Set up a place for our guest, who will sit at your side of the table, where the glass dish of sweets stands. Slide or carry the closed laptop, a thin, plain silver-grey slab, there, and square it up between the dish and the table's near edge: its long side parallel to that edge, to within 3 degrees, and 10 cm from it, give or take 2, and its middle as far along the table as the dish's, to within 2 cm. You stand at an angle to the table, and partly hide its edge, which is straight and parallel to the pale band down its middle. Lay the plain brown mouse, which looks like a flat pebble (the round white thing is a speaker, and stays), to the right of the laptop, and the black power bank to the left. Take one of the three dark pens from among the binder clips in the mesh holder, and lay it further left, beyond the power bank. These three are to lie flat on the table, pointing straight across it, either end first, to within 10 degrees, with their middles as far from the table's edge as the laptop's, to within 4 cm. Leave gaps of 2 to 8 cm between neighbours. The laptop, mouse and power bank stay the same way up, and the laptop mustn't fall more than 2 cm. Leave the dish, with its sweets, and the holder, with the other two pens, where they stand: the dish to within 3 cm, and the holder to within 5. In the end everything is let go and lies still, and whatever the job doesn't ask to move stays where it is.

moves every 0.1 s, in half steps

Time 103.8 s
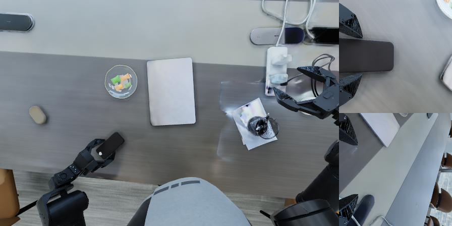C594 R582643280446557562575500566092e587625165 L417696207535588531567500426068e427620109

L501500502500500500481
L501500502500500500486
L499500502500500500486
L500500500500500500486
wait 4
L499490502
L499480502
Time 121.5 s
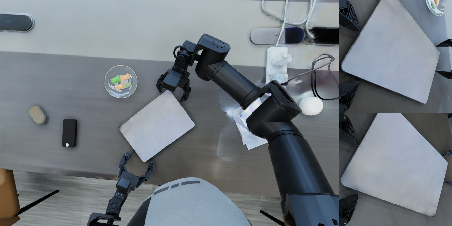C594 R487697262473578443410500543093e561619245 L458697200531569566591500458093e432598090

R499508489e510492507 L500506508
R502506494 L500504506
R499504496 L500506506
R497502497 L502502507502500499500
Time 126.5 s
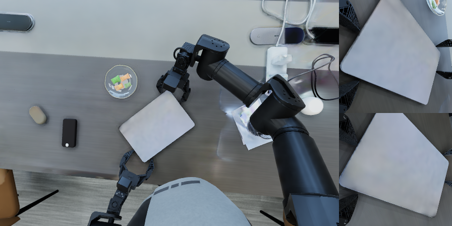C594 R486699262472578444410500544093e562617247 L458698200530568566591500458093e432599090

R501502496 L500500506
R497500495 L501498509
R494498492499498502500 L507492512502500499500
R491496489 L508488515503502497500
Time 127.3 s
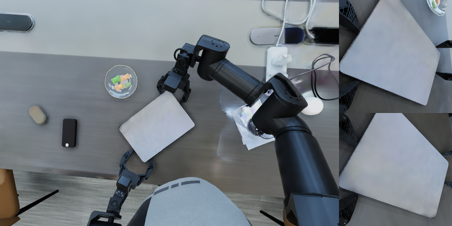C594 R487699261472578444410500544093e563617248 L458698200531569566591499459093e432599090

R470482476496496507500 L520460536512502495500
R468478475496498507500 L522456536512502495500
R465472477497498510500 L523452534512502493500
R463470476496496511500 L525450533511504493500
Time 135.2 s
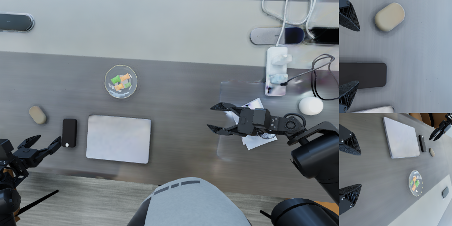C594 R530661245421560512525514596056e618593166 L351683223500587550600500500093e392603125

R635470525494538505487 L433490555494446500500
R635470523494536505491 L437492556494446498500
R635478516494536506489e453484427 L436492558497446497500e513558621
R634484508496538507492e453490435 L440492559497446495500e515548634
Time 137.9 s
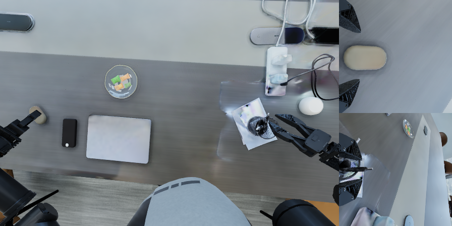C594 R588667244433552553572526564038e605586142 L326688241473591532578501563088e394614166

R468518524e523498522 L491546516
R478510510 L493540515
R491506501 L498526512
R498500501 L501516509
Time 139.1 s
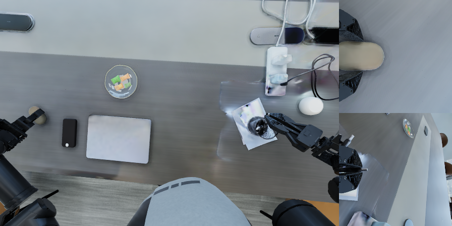C594 R584669246432552553571527565007e608585145 L325695244473591532578501563058e393613171

hold
hold
hold
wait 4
R499494504 L502490501
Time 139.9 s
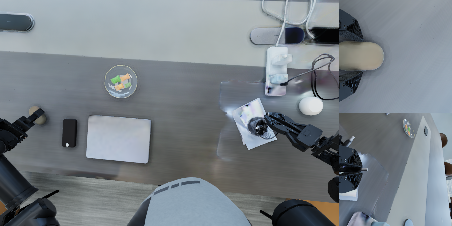C594 R584669246432552553571527565007e608585145 L325695243473591532578501563058e394613170

R497486510 L502480501
R493470523 L510464501502504499490
R488458532 L520452498502508501490
R484442537 L540456491501528502490
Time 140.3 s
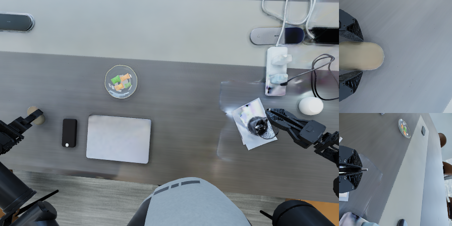C594 R582663251432551553571527565007e610582146 L329688244476591535581499558058e393613166

R486432540 L564468490501546502490
R483424543 L586488480497562503490
R478420544501496498494 L600500481497572503490
R463446553503486497494 L604506474495576503490
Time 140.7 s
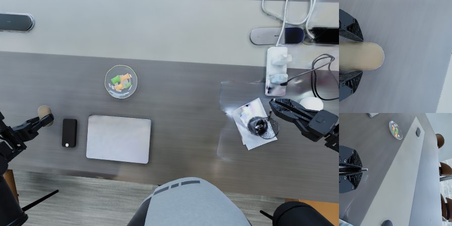C594 R577648260431552551570527566007e615578151 L348684243494590544599499517058e388607149

R449472564506480495494 L607508472495576503490
R431504575509472499494 L605508472495576503490
R418526584511466499494 L609508473495576503490
R413540586509464499494 L609508473495576503490
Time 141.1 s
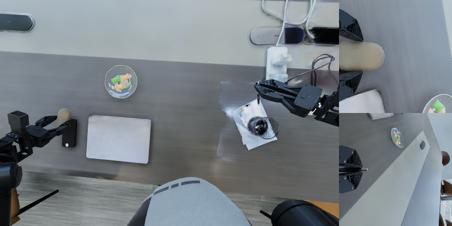C594 R563650275423551538555522581007e624584171 L370684240516590540593500463058e382595140

R411538586509464499494 L610506475498576501490
R407540570508466494494e509538641 L608506477498576501490
R404542552507466492494e496526635 L607504479498574501490
R392540523509466486494 L608500483498574499490
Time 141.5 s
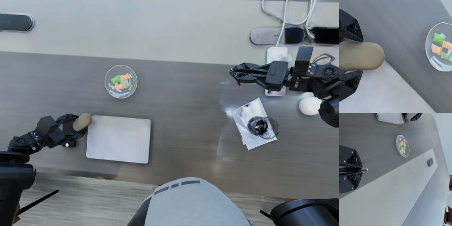C594 R543659287418553521534515593007e626590200 L392685235534591525559500419058e380592141

R387542501510466480494 L608500483498574499490
R380540482509466478494 L609500487501574498490
R381540480510468476494 L611500486501574498490
R388538476511470470494 L607502485500574500490e521552540
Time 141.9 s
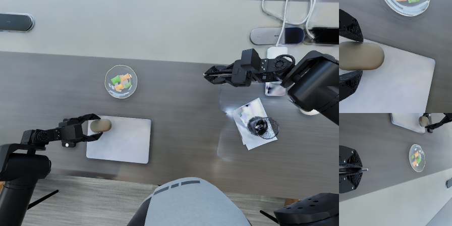C594 R521670284427567507514505599007e620592220 L414685231541591503508500400058e382598147

R394534478510474468494 L608502483501574498490e528556546
R408532474505480458494 L609502479501574498490
R424538468502486446494 L606504476500574500490
R431536464503488442494 L607506472501574498490
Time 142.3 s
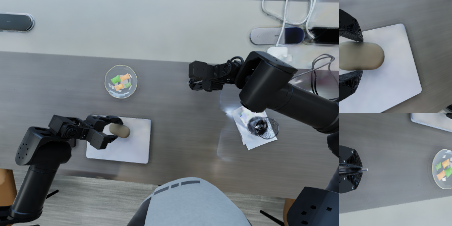C594 R508681277456590501505501600007e602606235 L436685226537591481455500411058e388608158

R434538463502488440494 L607506470499574498490
R446542471502490453494 L606506470498576499490
R459546483504492466494 L607506472500576500490
R485544495502498480494 L607508472500576500490e549518592
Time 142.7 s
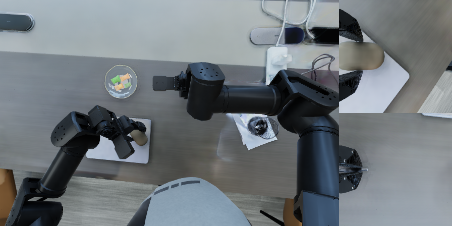C594 R500691271485599500499500600007e577611249 L457686219522591464415500447058e398616173

R494536500500500492494 L607508470500576500490e555510599
R503522505 L597508469500574500490
R500514500 L595512469500572500490
R498504501500500500528 L576522477499552502490
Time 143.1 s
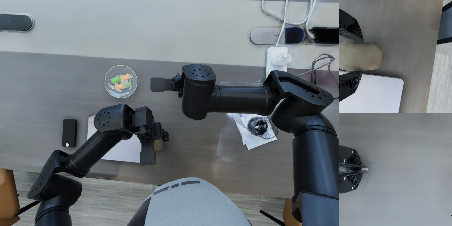C594 R500695271488599500500500600008e574612249 L477688214503591458400501494058e412619190

R498500501500500500528 L560530481499536502490e552490562
R498498501500500500523 L531534489499520502490e523480547
R498496501500500500509 L506532495501510502490
R501484502 L494524498
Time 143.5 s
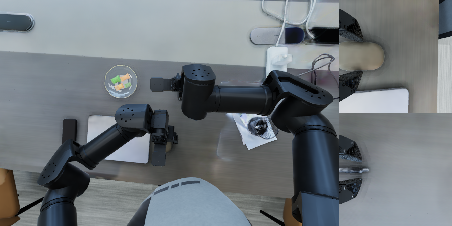C594 R499695271488599500499500600032e574612250 L484694212498591458400500507058e418618198

R505474504 L497512497e495480522
R518460518501500504500 L499506498499500502523e492472527
R527450534503500511500 L491502501501502504523
R544456553502502521508 L494500500499502502519
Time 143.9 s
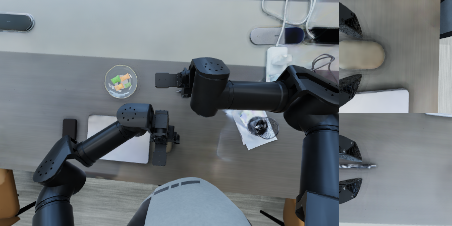C594 R503687275481598500498500600033e583607250 L484695211497591458400500507075e417614201

R556468561501502530508 L498496499500500500508e492476520
R575478569501504532512 L496486505e488468526
R573480569500502535508e607444451 L489476509
R580484573498504533511e587444456 L497464522501492502500
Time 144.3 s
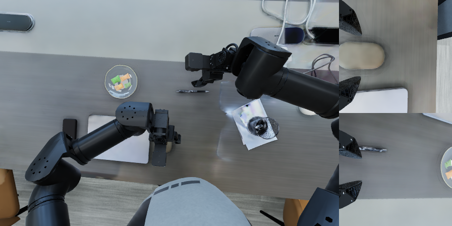C594 R514681288456590499497500600045e604598242 L484691212498590457400500505079e415610204

R583486576499504531508 L503454537499484502500
R578488572499504531511 L514462563502462501493e485464521
R576490567499506529508 L522478578502444501493e483470516
R558494549500504521507 L518490585501438502487
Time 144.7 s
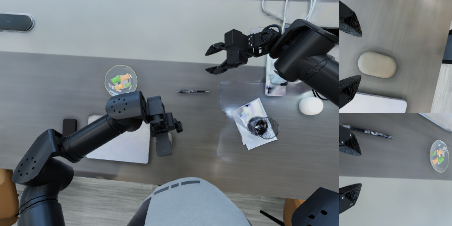C594 R527677301437577499498499600056e612592236 L489685225511591459403500475074e413606206

R542500534498504512500 L524496585501432502490
R518500516498502506500 L528496586502430501487
R505500506 L531494583500432500491
L531494583500432500488
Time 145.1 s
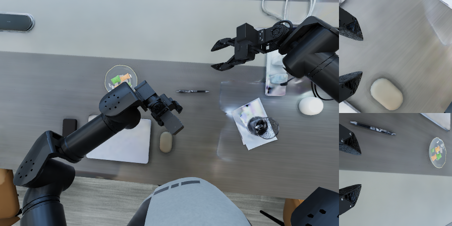C594 R531678304434575499499500600058e612592236 L494684243528591470428499431060e414608205

L534494581501432498491
L534494580501432498487
L536492580500432500491
L537492578500434500488
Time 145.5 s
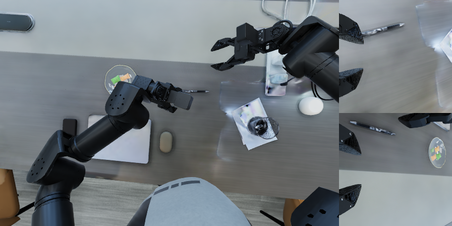C594 R531677304434575500499500600058e612592236 L500684261538592488471500404046e420611206

L535492576501438498492e560528504
L525496554501456498492e549520503
L521498534499470498495
L507500517498486499500
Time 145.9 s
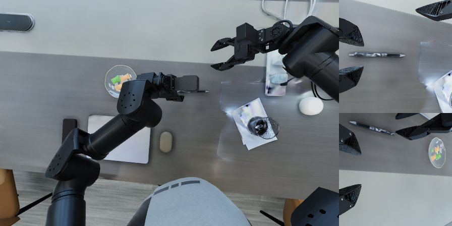C594 R530677304434575500499500600058e612593236 L505683271541591500500500400038e428615206

L503500503
hold
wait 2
L506510500
L515520500
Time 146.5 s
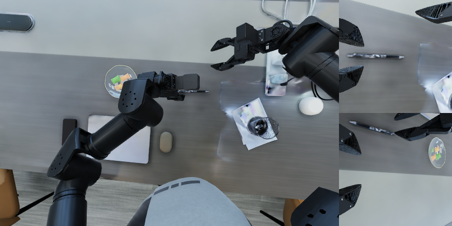C594 R530677304434575500499500600058e612593236 L506684272541591500501500400037e430615207

L532536499
L543550496
L541550496
L533546495
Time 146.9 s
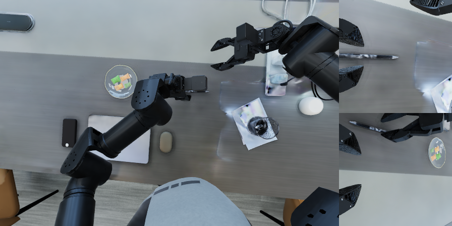C594 R530677304434575500499500600058e612593236 L512691272541591500501500400037e436617207

L518530497
L509520497
L502510499502500501463e498492508
L501504498500500500463e496492507
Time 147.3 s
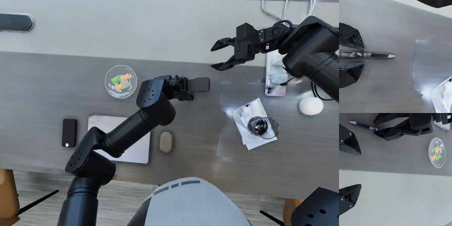C594 R530677304434575500499500600058e612593236 L516695271542591500501499400018e439617207

L493500502501500502473
L495500503501500502492
L497502503499500502494
L498502501500500500494
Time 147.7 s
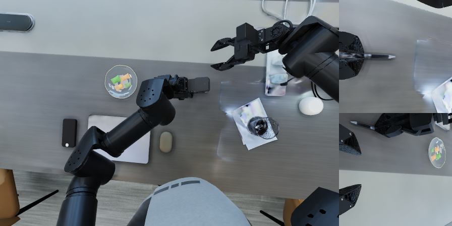C594 R530677304434575500499500600058e612593236 L515695272541591500501499400007e439617208

L498500501502500501494
hold
hold
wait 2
L499490498
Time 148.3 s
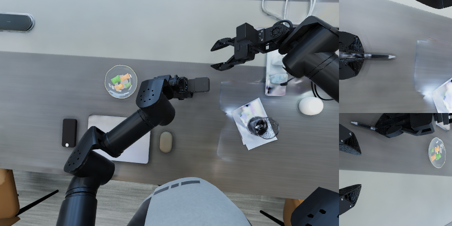C594 R530677304434575500499500600058e612593236 L515695272541591501501500400007e438617208

L497480497
L483460495500498500494
L466446494500494500494
L432454490502484501494
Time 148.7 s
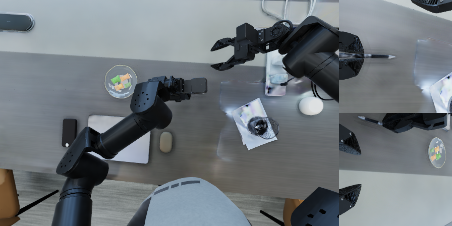C594 R530677304434575500499500600058e612593236 L510688269540592501505499400007e432616206

L405468481502478499494
L382486468501472498494
L371494463500468500494
L368498461500466500494
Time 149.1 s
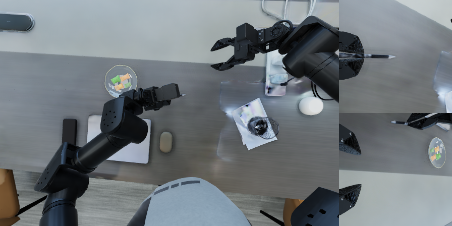C594 R530677304434575500499500600058e612593236 L486685263539592510525500403007e415619193

L367498463501466498494
L365498463501466498494
L363498462500464500494
L363498462500464500494
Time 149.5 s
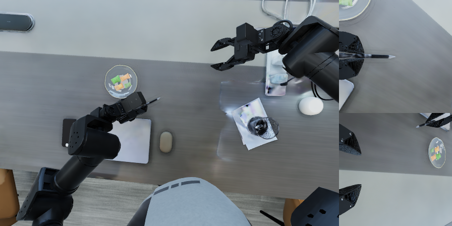C594 R530677304434575500499500600058e612593236 L459686255536591519548499412007e402619173

L363498462502466501494
L361498462502466501494
L361498462500464500494
L359500463500464500494
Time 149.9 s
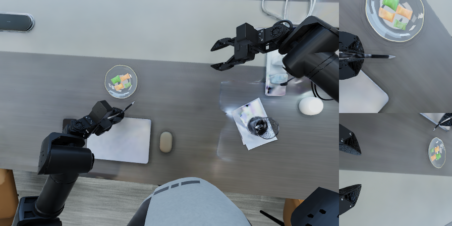C594 R530677304434575500499500600058e612593236 L432686247531591527568499426007e395616154

L359498463502464501494e494488417
L357498462501464502494e501488423
L360500459499464502494
L357500460499464502494
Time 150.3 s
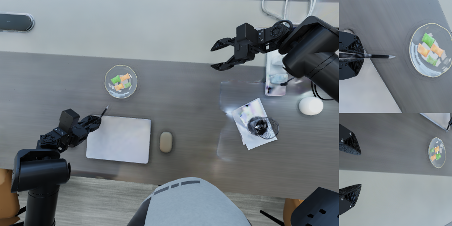C594 R530677304434575500499500600058e612593236 L405686239523591533583499445007e394614140

L355500460500464500494
L355498460502464501494
L355498460501464502494
L359498461499464502494
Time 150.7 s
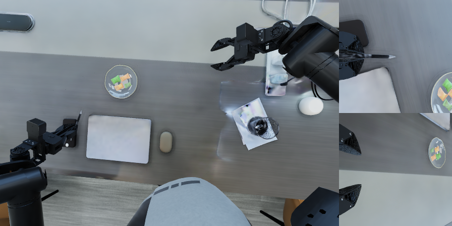C594 R530677304434575500499500600058e612593236 L376686231513592538594500467007e395611133

L361500462500464500494
L369502464502468501494
L375506464500470500494
L406518473501476498494e501510517
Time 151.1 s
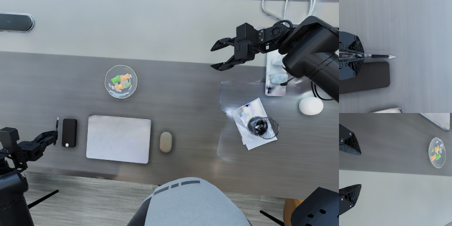C594 R530677304434575500499500600058e612593236 L351688223505592539599500488007e394611133

L429524485502484501494e504514520
L464530493502492499494
L482530497
L496522501
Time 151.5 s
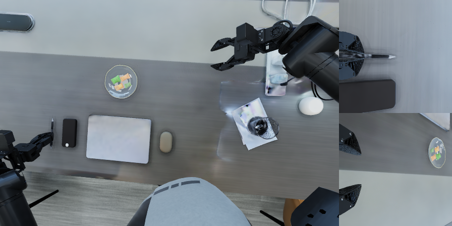C594 R530677304434575500499500600058e612593236 L344694221503592540600500493007e395613136

L499512502
L498502506
L499500504
L499498504
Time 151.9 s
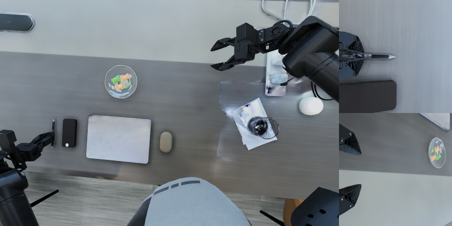C594 R530677304434575500499500600058e612593236 L344695221503591540600500493007e395613136

L499498504
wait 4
L500500500500500500528
L500500500500500500528
L500498500500500500523
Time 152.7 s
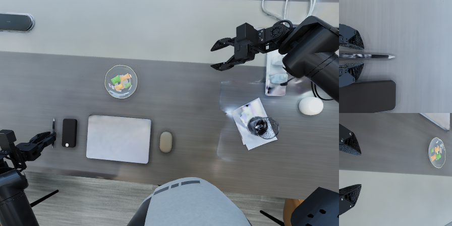C594 R530677304434575500499500600058e612593236 L344695222503591540600500493028e395613136

L500496500500500500509
L501480498
L500464494
L495434488
